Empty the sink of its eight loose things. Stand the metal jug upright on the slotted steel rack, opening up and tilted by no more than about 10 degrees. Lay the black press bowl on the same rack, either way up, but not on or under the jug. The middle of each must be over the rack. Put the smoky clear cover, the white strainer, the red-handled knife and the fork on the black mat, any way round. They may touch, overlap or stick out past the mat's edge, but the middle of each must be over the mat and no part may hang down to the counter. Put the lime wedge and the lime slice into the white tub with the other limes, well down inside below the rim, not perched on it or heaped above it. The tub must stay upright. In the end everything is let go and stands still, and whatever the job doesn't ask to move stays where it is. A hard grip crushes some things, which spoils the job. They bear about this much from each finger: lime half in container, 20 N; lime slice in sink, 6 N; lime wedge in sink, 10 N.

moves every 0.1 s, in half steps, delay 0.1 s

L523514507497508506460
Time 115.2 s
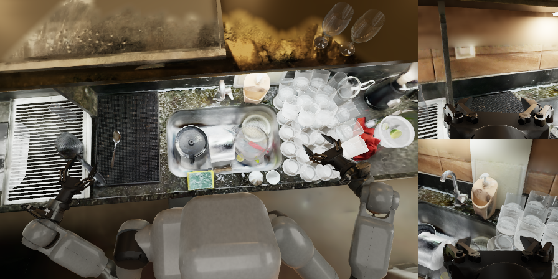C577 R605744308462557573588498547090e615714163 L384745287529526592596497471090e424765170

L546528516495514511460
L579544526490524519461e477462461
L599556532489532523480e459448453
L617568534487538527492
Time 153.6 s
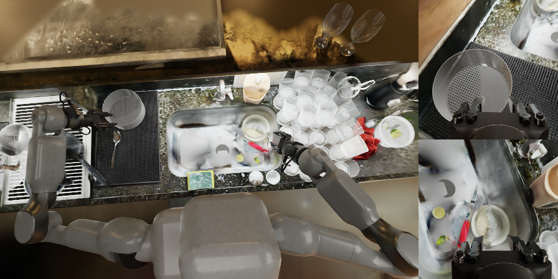C577 R573791320478585548517455588046e641695214 L393772335543586529551504414045e365716224

R473638505502468468500 L407484438489488509500
R491636509503480474500 L428466399485498508500
R499622508500488482500 L439458386485504506500
R497606508498490486500 L447460391487506507500
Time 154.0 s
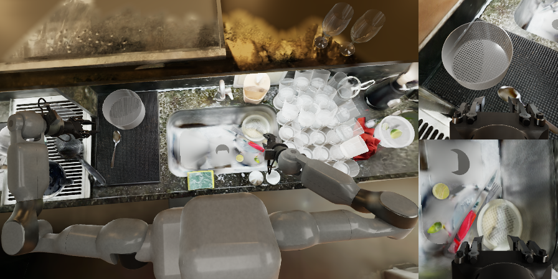C577 R571816323488587548495451587046e642698238 L376766318537590522554498416045e363706216

R497576512499494492500 L453468406487506507500
R493558511 L459474419489504505500
R495532505 L473484438492504503500
R496514500 L474488449492502503500
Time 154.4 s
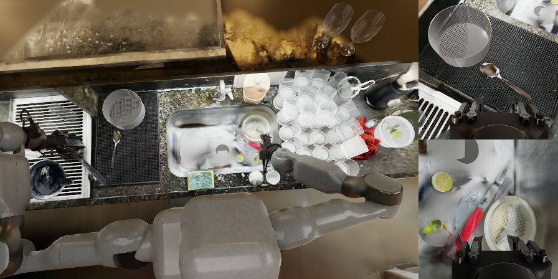C577 R571827326490587548491451587046e639702249 L369760303535592516551495414045e363694206

R498504498 L491496473
R498502498 L495502489
L500504498
hold
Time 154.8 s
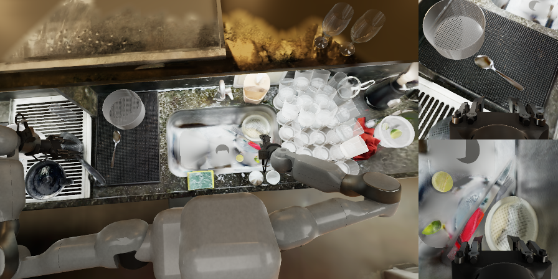C577 R571828326489587548491451587046e639704251 L367759298535593513551493414045e363689204

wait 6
R497532508500498496500
R494562515
R492576517498496496500
R492574517496494498500
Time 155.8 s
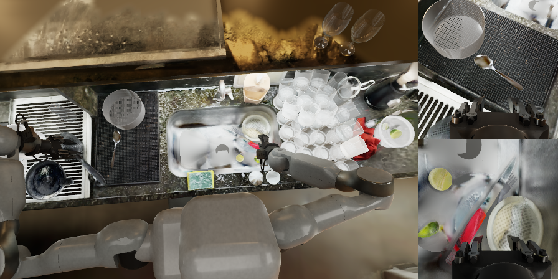C577 R570837328491587548489451586045e636707257 L366759298535593513551493414045e363689204

R492552515
R496534514
R495516507
R498506504
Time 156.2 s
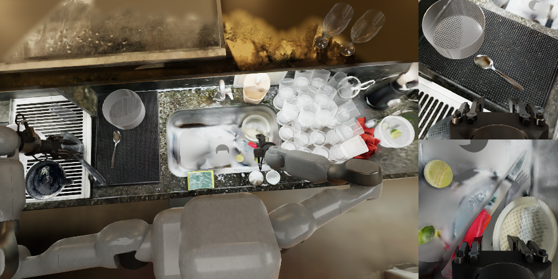C577 R569845330491588547487452587045e633711262 L366759298535593513551493414045e363689204

hold
R500498504
R500498504
hold
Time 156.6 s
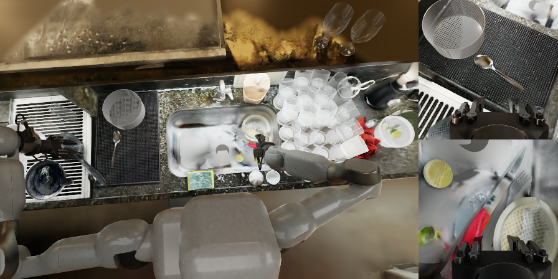C577 R569845331490588547487452587045e633712263 L366759298535593513551493414045e363689204

hold
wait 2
R500500500500500498460
R500500500500500498460
R498500500500500500466
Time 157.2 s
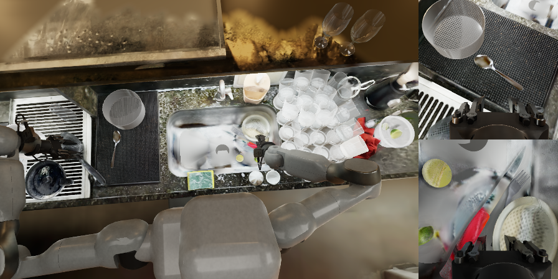C577 R569845331491588547487452587014e633712263 L366759298535593513551493414045e363689204

R500500500500500500486
R500500500500500500487
R500500500500500500487
R500500500500500500487
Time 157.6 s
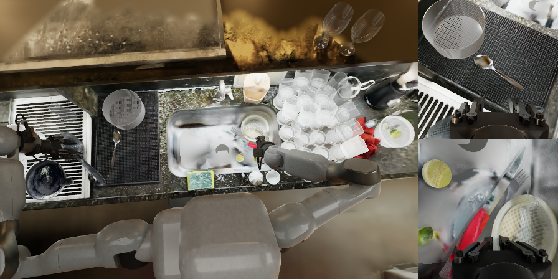C577 R569845331491588547487452587014e633711262 L366759298535593513551493414045e363689204

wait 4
R500472500
R500444500
R473414489500490502490
R447402475498480504490
R407410467493470507490
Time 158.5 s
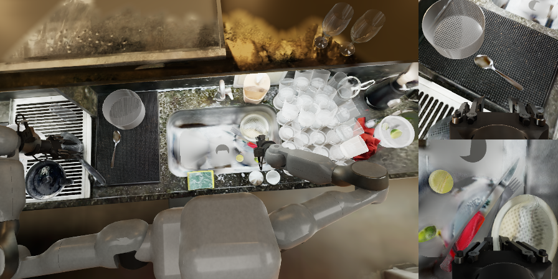C577 R564831327487589544480455587014e635706259 L366759298535593513551493414045e363689204

R385426464491462509490
R371438464491458511490
R365442466493458511490
R363446467495458511490
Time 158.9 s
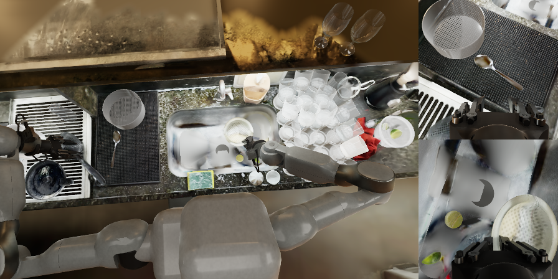C577 R540819318471591530460460582014e634703262 L366759298535593513551493414045e363689204

R359446465495456511490
R361448463497458510490
R360446461499458510490
R358446455501456508490
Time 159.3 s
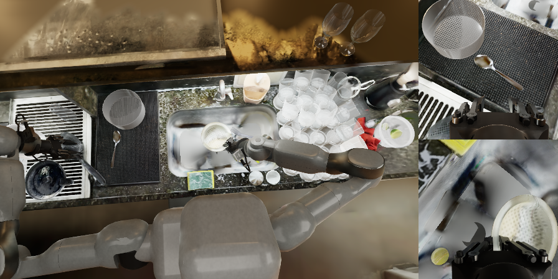C577 R514810310458589516441459569014e626703275 L366759298535593513551493414045e363689204

R362446457503458506490
R361446453505458505490
R361446451506458503490
R361448449506460501490
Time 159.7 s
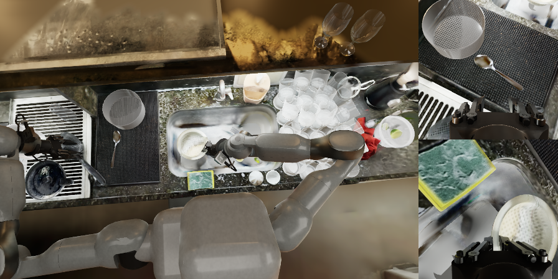C577 R488800301453588506425457550014e611703291 L366759298535593513551493414045e363689204

R361448451508460501490
R361452449508460499490
R359456449508460497490
R367464452507462495490
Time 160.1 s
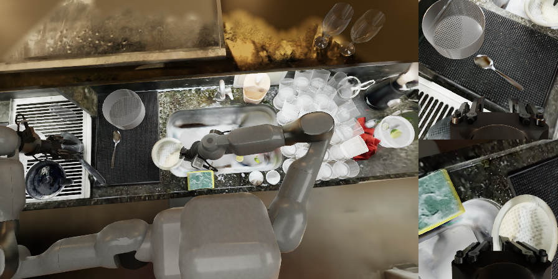C577 R463791291454589497414456526014e587700306 L366759298535593513551493414045e363689204

R377472455507464495490
R404498464507468495490
R425520471507470495490
R461536485504482497490
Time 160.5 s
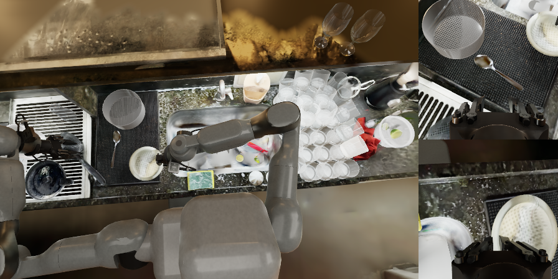C577 R444790284459591491409459504014e564698312 L366759298535593513551493414045e363689204

R485540492500492498490
R500528496
R500510498e500516500
Re502512500
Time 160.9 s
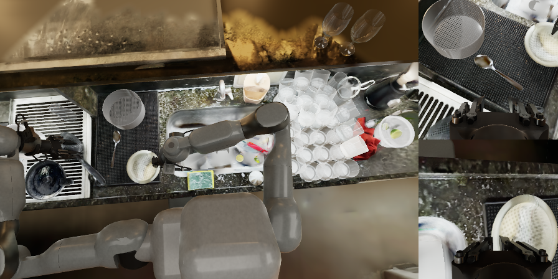C577 R442795284460591490408460501014e559700312 L366759298535593513551493414045e363689204

hold
hold
hold
hold
R500500500500500500530
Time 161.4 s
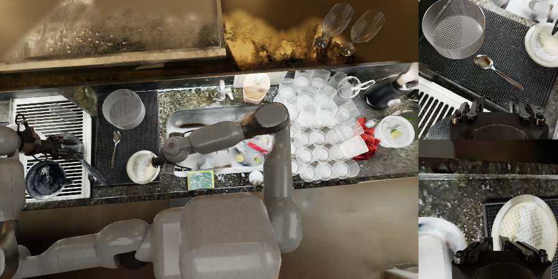C577 R442795283460591490408460501014e559701312 L366759298535593513551493414045e363689204

R500500500500500500530
R500498500500500500526
R500498500500500500508
R506472501e514504500
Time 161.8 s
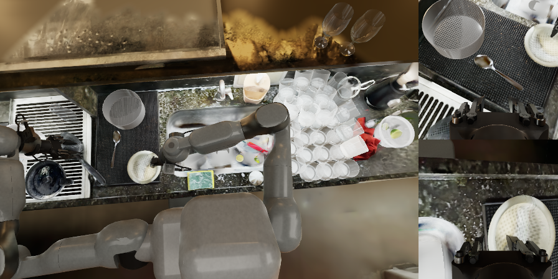C577 R442794283460591490408460501042e559701312 L366759298535593513551493414045e363689204

R512448501e520492498
R535430512504508498500
R564428522509514495500
R599470532511520493500
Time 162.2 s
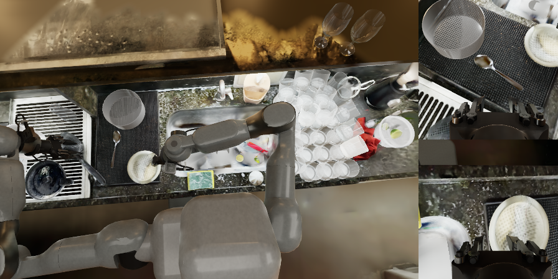C577 R449783285462592493407462504042e567698311 L366759298535593513551493414045e363689204

R622514541511522493500
R640546539509524493500
R640552539508524497500
R641554537504526500500
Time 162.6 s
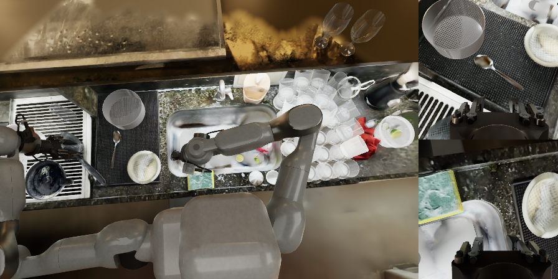C577 R473788293464593507408464516042e588695305 L366759298535593513551493414045e363689204

R641556535500528502500
R643554535496532503500
R643554533491534507500
R645552538487542510500
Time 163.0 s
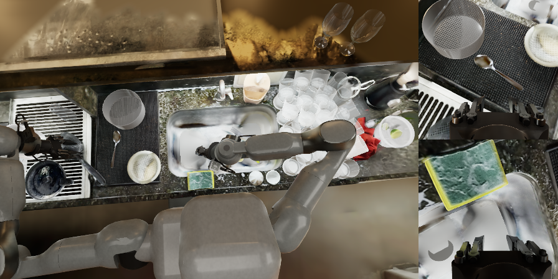C577 R499798301462592513414460533042e613698289 L366759298535593513551493414045e363689204

R646552540480550512500
R642552539476560511500
R640552543475568509500
R625550535475568507500
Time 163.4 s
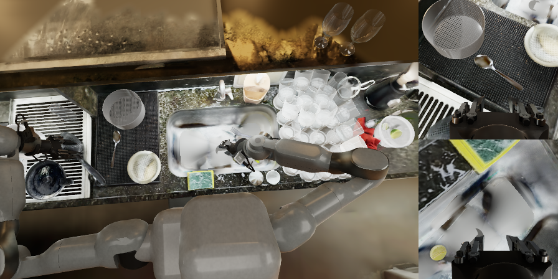C577 R524807309459590514438462568042e632700267 L366759298535593513551493414045e363689204

R615548536475568503500
R601544532476568501500
R595542534478568501500
R587542529478566499500
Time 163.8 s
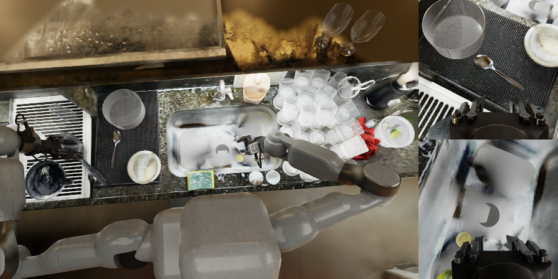C577 R544816315465592516479475595043e637701257 L366759298535593513551493414045e363689204

R583544528478566497500
R571542527480564498500
R566544524480564498500
R546544518482554498500
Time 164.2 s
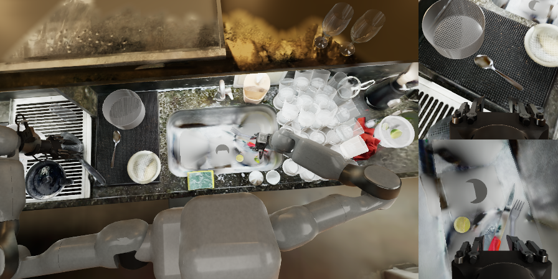C577 R560824320474595517526490596042e637702256 L366759298535593513551493414045e363689204

R531542514484546496500
R513540510488530497500
R499538506492518499500
R498524502496508500500e489500525
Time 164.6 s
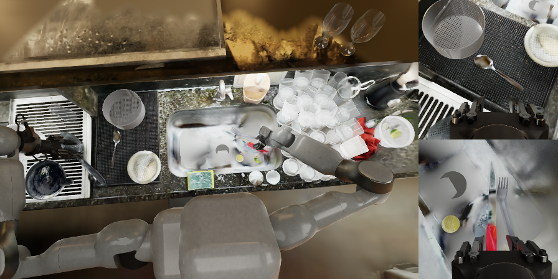C577 R564832323479597514549497587042e635705260 L366759298535593513551493414045e363689204

R498510500e494492515
hold
R498498504
hold
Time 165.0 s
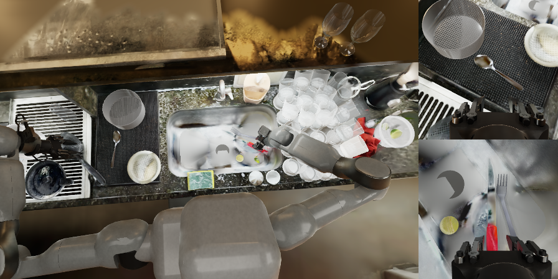C577 R564833323480597514549498587042e634705262 L366759298535593513551493414045e363689204

hold
R498524498500502500500
R501550494498504498500
R504564484497504496500
R500560486
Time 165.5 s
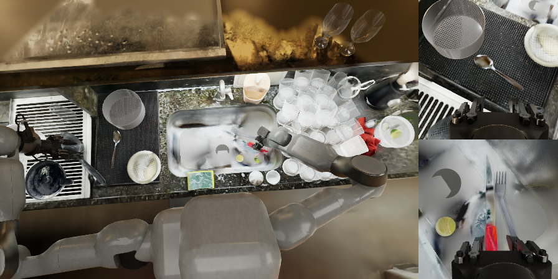C577 R564840323481597515552497586042e632707265 L366759298535593513551493414045e363689204

R497544490496500498500e480504536
R499532494e480496534
R498512504
R500504504
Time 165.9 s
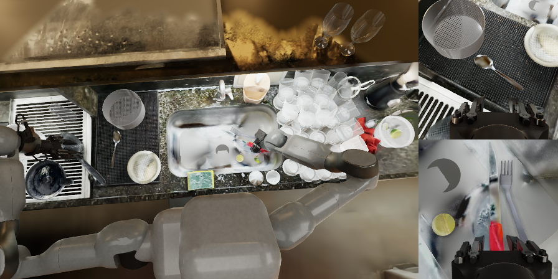C577 R563847321482598513552498586043e630708270 L366759298535593513551493414045e363689204

hold
hold
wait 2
R500500500500500500460
R500500500500500500460
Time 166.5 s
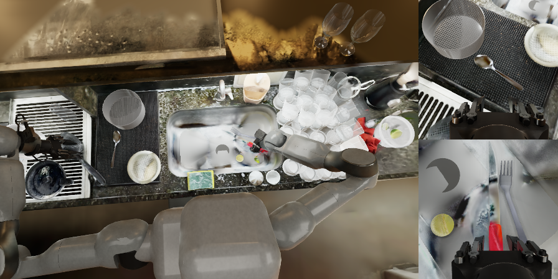C577 R563847321482598513551498586031e629708270 L366759298535593513551493414045e363689204

R500500500500500500469
R500500500500500500479
R500500502500500500479
R500500502500500500479
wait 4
R500474500
R500448500
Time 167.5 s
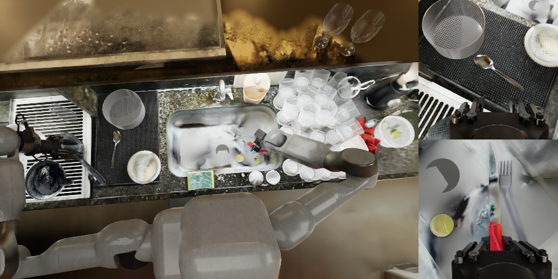C577 R564846321483598512551498586022e630707270 L366759298535593513551493414045e363689204

R472420515507492507490
R446406530511482511490
R410412531518468520490e502462500
R388424531523460527490e497468512
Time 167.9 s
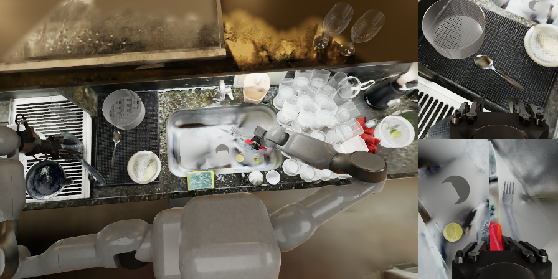C577 R553830326472595517540496591022e631703268 L366759298535593513551493414045e363689204

R379442514523456525490
R374448513523456525490
R366454506519458522490
R368456508520458521490
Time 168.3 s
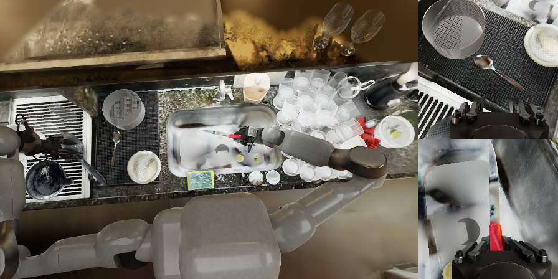C577 R528819328451585519513485598022e628700273 L366759298535593513551493414045e363689204

R364454510522458519490
R366458508522460515490
R362458506521460511490
R362456508519462508490
